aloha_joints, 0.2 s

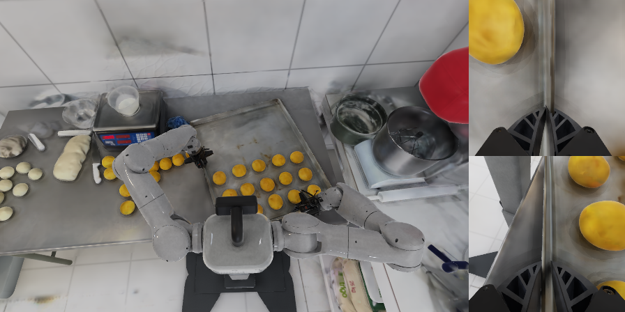R joints -52 25 11 -127 18 -26 46, 164 -274 27, -5 60 -80, 95 29 16, 8. L joints 150 60 -121 -90 -12 -34 -40, 432 170 36, -6 -16 -99, -29 95 -13, 8. Camera -164 -6 1200, 49 1 -87, -3 -100 -2
[2.611, 1.049, -2.121, -1.569, -0.201, -0.593, -0.695, 0.09, -0.900, 0.433, 0.192, -2.215, 0.314, -0.455, 0.799, 0.09]

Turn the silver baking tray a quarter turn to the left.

[2.578, 1.067, -2.125, -1.573, -0.250, -0.574, -0.736, 0.00, -0.887, 0.417, 0.231, -2.174, 0.335, -0.475, 0.844, 0.00]
